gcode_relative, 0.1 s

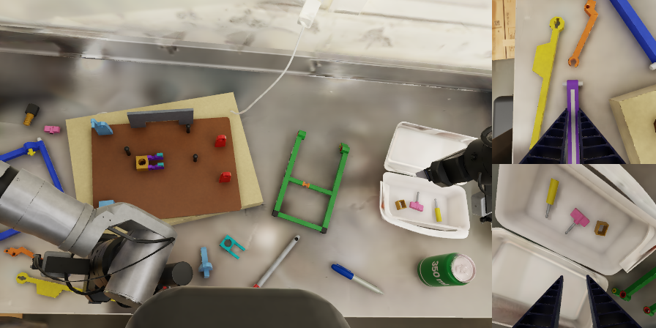R 420 -505 89, 12 5 -99, -41 91 0, 33. L 200 206 13, 1 51 -86, 100 -2 0, 14. Camera 142 10 878, 32 -13 -94, 1 -99 14

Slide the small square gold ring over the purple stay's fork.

T1 G91 G1 X-2.5 Y-0.2 Z-1.6 A0.7 B0.9 C-4.1 S35.0
T2 G91 G1 X0.0 Y0.0 Z0.0 A0.0 B0.0 C0.0 S0.0
